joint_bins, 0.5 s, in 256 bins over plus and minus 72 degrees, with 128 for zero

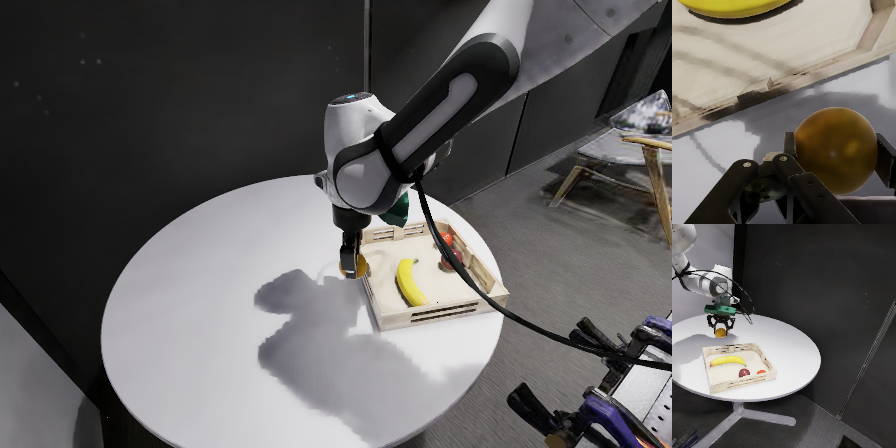R joints 18 40 -1 -99 0 139 -24, 635 203 112, 0 -1 -100, -68 73 0, 57. Camera 220 526 585, 68 -46 -57, -59 -81 -4

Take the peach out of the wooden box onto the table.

129 143 128 138 127 132 130 50
